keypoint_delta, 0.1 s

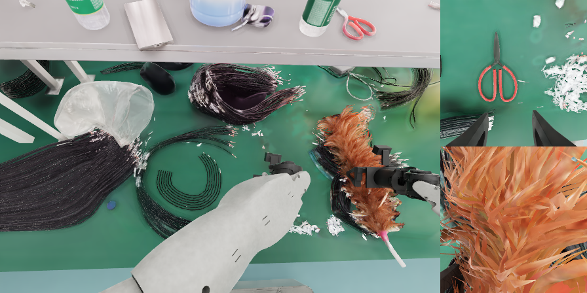R 544 678 207, -1 91 42, 100 0 2, 89. L 160 616 122, 1 100 7, 99 0 -13, 40. Base. Camera 758, 4 91 41, 100 -4 0

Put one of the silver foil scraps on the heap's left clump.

R497476494494499501503499502 L507513518497500502506500502 B500500500
